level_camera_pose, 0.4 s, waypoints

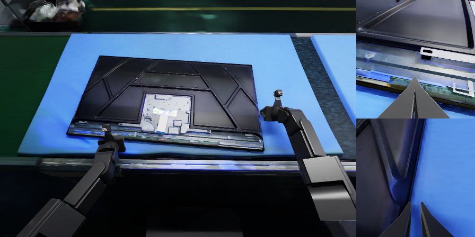R 413 751 446, -21 79 58, 98 19 10, 13. L -281 750 323, -7 57 82, 100 -1 9, 0. Camera 806, 0 88 48, 100 0 0
R603688362479579558598519510013 L430688331493557582600499509000

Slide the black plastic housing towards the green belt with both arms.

R601690361478579557597520510015
